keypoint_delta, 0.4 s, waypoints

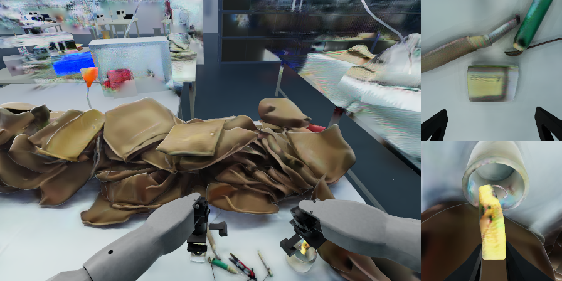R 339 672 388, 37 91 20, -48 0 88, 23. L -45 764 422, 1 100 0, -3 0 -100, 85. Base. Camera 840, 0 58 82, 100 0 0

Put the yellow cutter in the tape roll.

R505517506495499512504498495 L497517501498501500500497509
